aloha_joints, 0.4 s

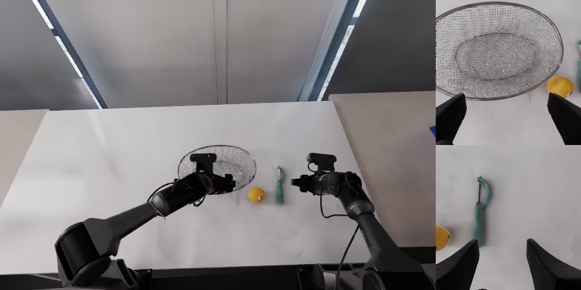R joints 1 71 -42 6 42 0, 275 -287 145, 42 5 -91, -9 -99 -9, 53. L joints -55 87 -64 20 44 -62, 280 35 176, 49 -17 -85, -11 -98 14, 93. Camera -86 7 923, 56 1 -83, -1 -100 -2
[-0.952, 1.524, -1.122, 0.357, 0.773, -1.081, 0.93, 0.017, 1.243, -0.741, 0.109, 0.740, 0.007, 0.53]

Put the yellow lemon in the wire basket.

[-1.082, 1.734, -1.306, 0.413, 0.866, -1.249, 0.92, 0.009, 1.250, -0.753, 0.113, 0.748, -0.003, 0.52]
